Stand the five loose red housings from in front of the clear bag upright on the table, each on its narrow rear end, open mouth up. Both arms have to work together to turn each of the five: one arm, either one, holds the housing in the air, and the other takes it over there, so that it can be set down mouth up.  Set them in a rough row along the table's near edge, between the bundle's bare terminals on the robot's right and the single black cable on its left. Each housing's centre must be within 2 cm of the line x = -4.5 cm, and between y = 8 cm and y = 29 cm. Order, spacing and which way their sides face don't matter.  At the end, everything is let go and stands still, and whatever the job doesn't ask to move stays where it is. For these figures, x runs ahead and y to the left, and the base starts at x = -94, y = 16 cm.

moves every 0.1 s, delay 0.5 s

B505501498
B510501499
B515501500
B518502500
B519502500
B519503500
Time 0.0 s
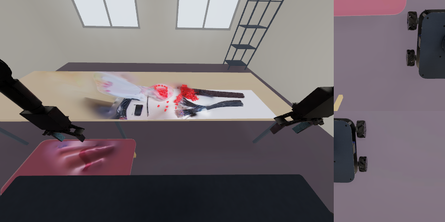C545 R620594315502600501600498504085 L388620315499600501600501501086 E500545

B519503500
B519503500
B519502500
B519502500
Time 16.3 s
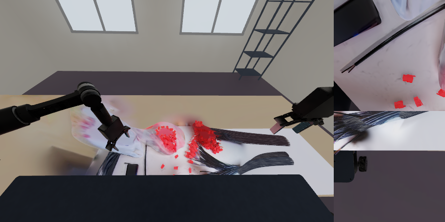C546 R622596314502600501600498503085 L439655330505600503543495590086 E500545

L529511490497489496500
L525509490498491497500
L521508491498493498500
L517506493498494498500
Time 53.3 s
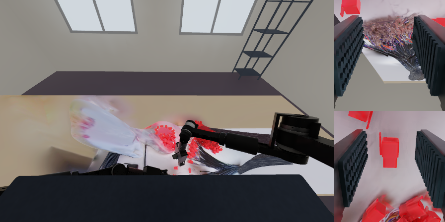C546 R525710324500600500469500595036 L514703292577563501500500600036 E500545

R502502500 L499500501499499495500
R502502500 L498500501499499496500
hold
hold
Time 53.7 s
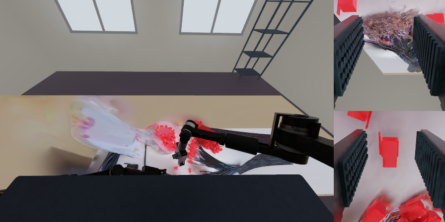C546 R525710325500600500470500595036 L513703293581559501500499600036 E500545

hold
hold
hold
R503504501
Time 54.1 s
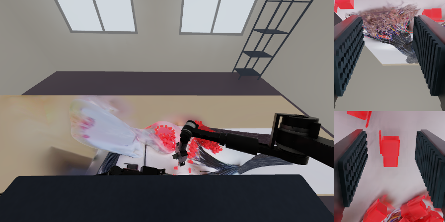C546 R526711325500600500471500596036 L512703293584554501499499600036 E500545

R507509502
R509511502
R510510502
R509510502
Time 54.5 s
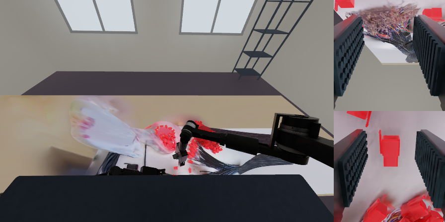C546 R526711325500600500471500596036 L512703293584553501499500600036 E500545

R509510503
R508509502500500500495
R507508501500500500495
R505506501500500500494
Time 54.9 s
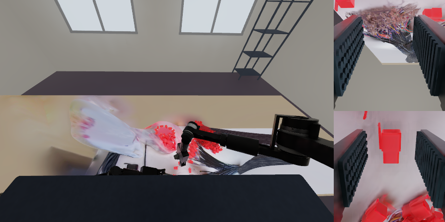C546 R529715325500600500471500596036 L512703293584553501499500600036 E500545

R504505501
R503503501500500500495
R502502501500500500495
R501501500500500500494
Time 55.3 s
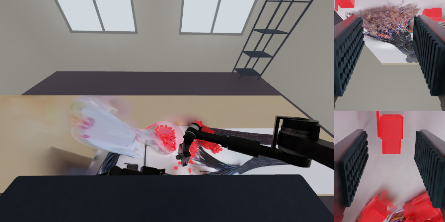C546 R532718326500600500471500596033 L512703293585553501499500600036 E500545

R500501500500500500494
R500500500500500500495
R500500500500500500494
R500500500500500500494
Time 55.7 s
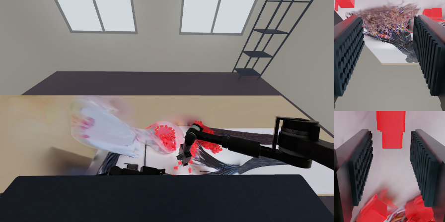C546 R533720327500600500471500596027 L512703293585553501499500600036 E500545

R500500500500500500495
R500494500500500500495 L499499502
R500488500500500500495 L498498504
R500486499500501502495 L498498504
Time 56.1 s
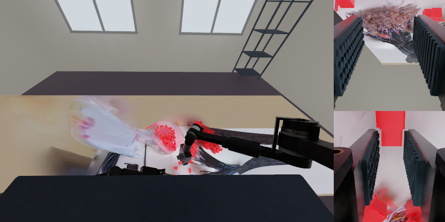C546 R534720327500600500471500596018 L512703293584553501499500600036 E500545

R500486498500502505507 L498498505
R500490494500503508500 L498498504
R499493490499503509500 L498499504
R499496488499503510500 L499499504
